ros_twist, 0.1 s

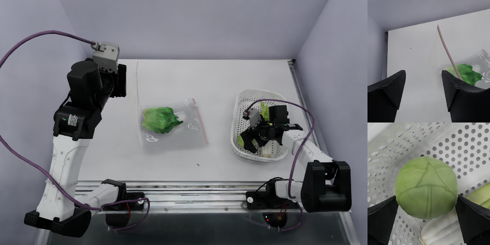R 245 -250 57, 40 42 -82, 71 -70 -1, 83. L 296 264 412, 95 -8 -30, -12 -98 -14, 55. Camera -196 51 972, 50 -1 -86, -1 -100 0

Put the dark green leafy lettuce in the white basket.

right_twist: {linear: {x: -0.059, y: -0.050, z: 0.167}, angular: {x: 0.00, y: 0.02, z: -0.03}}
right_gripper: {position: 0.084}
left_twist: {linear: {x: 0.000, y: 0.000, z: 0.000}, angular: {x: 0.00, y: 0.00, z: 0.00}}
left_gripper: {position: 0.056}
